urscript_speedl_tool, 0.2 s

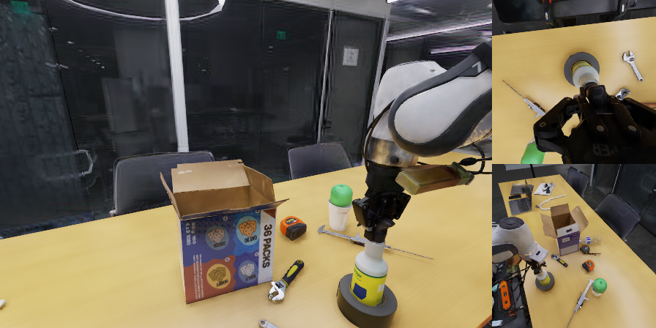R 286 314 458, 0 100 1, -94 0 -33, 32. Camera 529, 0 31 95, 100 1 0

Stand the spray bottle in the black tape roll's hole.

speedl(in_tool([0.000, -0.002, 0.024, 0.00, 0.00, 0.00]), a=5)
rq_move(254)
